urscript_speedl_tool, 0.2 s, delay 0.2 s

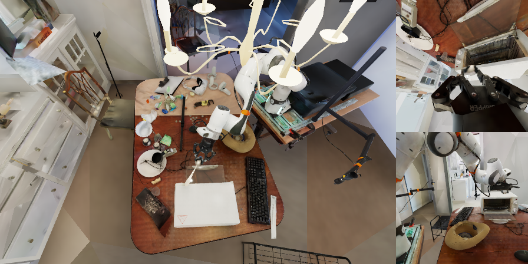R 9 915 394, -38 75 -55, 88 11 -46, 44. Camera 1195, 0 84 55, 100 0 0

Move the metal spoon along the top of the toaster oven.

speedl(in_tool([-0.060, 0.105, 0.054, 0.00, -0.03, 0.16]), a=5)
rq_move(245)
